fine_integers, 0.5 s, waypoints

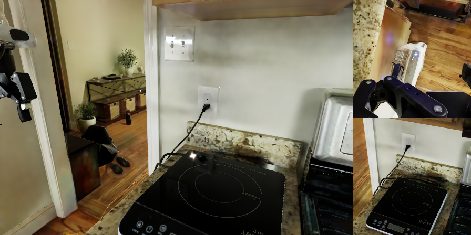R 309 73 219, -10 -21 -97, -22 96 -18, 84. Camera 60 -442 386, 87 37 -32, 39 -92 1
30941,7300,21882,3109,-29866,2941,8368

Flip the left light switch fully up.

51255,7664,26197,2057,-35056,46,8368
